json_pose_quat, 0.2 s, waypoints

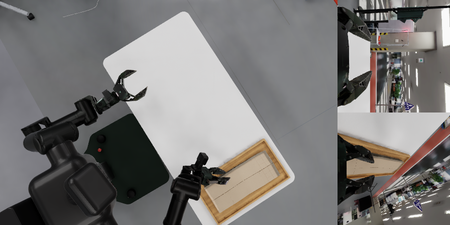R 533 -325 121, 75 -52 -41, 3 -60 80, 44. L 418 325 226, 100 7 5, 7 -100 0, 94. Camera 387 32 1440, 4 6 -100, 87 -50 0
{"right": {"position": [0.533, -0.325, 0.121], "rotation": [0.403, 0.817, 0.197, 0.362], "gripper": 0.044}, "left": {"position": [0.418, 0.325, 0.226], "rotation": [0.025, -0.689, -0.026, -0.724], "gripper": 0.094}}

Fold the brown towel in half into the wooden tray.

{"right": {"position": [0.516, -0.302, 0.138], "rotation": [0.336, 0.838, 0.173, 0.393], "gripper": 0.052}}
